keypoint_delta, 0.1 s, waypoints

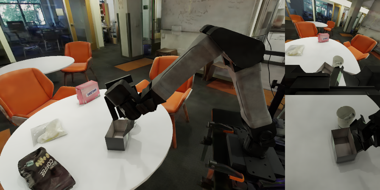R -87 359 526, -34 31 89, 90 -17 41, 74. Camera 573, -1 49 87, 100 3 0

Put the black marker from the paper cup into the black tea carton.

R472492578542561471449569451
